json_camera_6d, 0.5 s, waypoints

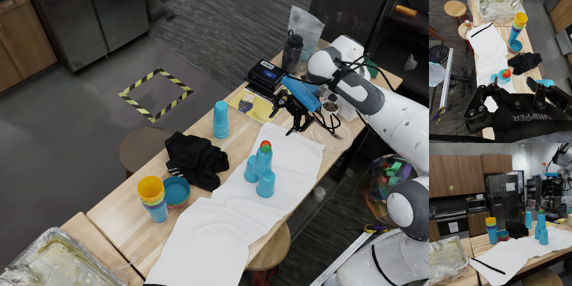R 213 -56 1146, -51 68 52, -59 -72 36, 80. Camera 1262, 0 -58 -81
{"arm": {"position": [0.213, -0.056, 1.146], "rotation": [-0.619, 0.128, -0.775, -0.593, -0.723, 0.355], "gripper": 0.080}}

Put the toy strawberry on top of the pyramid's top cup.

{"done": true}
